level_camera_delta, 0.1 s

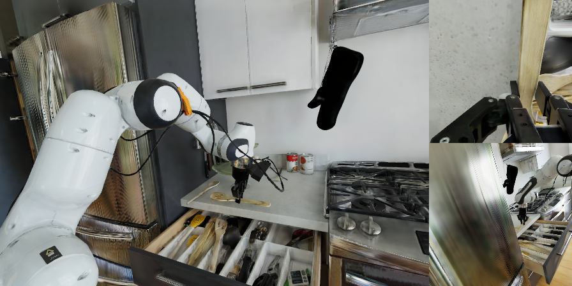R 75 411 881, -10 98 19, -50 12 -86, 22. Camera 454, -1 17 99, 100 9 0

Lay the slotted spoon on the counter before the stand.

R505514520503497503478
